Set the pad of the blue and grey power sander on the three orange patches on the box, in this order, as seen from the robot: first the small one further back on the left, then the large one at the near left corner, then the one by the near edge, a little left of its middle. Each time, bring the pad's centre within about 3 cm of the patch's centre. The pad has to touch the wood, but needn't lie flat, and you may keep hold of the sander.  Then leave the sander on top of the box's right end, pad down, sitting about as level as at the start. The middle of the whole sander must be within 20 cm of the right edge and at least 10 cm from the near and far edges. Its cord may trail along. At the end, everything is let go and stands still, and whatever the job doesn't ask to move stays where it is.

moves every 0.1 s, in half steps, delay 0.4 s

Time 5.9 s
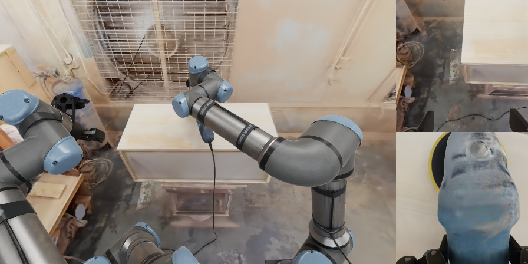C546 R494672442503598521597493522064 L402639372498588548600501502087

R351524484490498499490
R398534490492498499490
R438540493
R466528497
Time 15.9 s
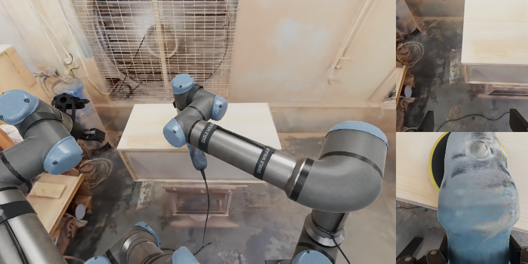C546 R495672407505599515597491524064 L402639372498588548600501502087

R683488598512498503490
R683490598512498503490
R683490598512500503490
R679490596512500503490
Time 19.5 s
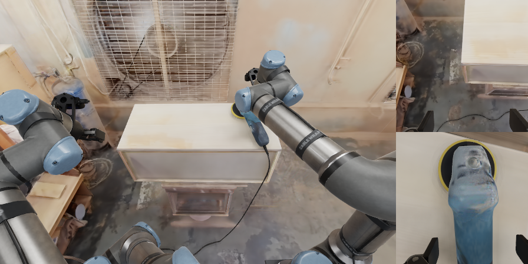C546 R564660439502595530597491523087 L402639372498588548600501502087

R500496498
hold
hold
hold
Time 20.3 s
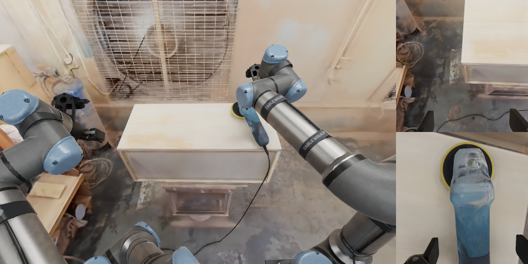C546 R564656438502595530597491523087 L402639372498588548600501502087

hold
hold
hold
hold
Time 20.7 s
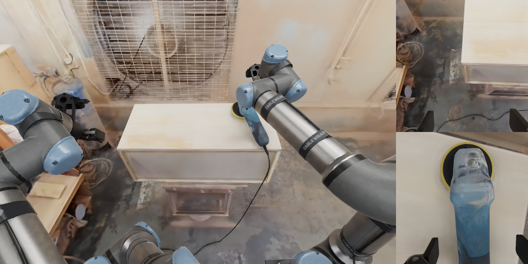C546 R564656438502595530597491523087 L402639372498588548600501502087

hold
hold
hold
hold
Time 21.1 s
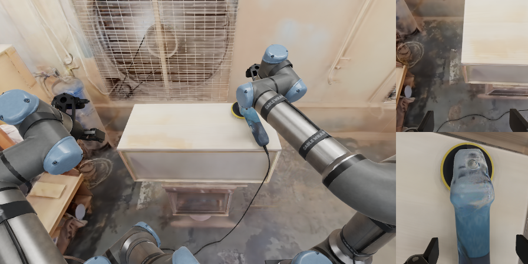C546 R564656438502595530597491523087 L402639372498588548600501502087

done
